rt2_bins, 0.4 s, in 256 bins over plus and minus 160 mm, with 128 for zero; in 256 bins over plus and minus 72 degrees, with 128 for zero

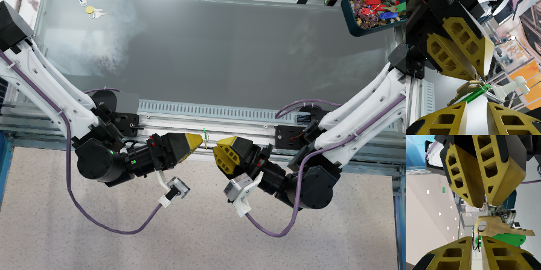R 72 -17 238, -42 90 3, -6 0 -100, 5. L 82 33 228, -45 -89 -1, -56 28 78, 15. Camera 168 4 752, -20 -2 -98, -8 100 0

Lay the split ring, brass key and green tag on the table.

0 101 128 129 130 128 143 255 104 125 125 99 77 123 210
